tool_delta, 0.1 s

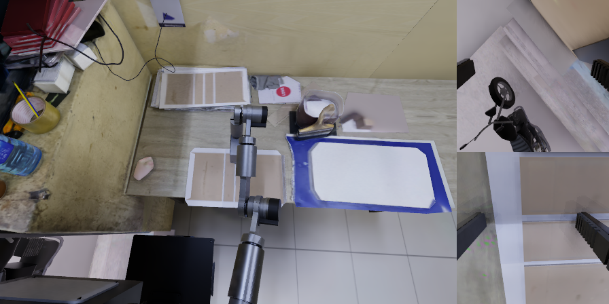R 13 865 317, 0 100 -6, -5 -6 -100, 72. L -838 547 161, 1 95 31, 71 21 -67, 92. Camera 886, -2 94 35, 100 2 0

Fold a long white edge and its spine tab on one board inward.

R500499502501501500501 L500500500
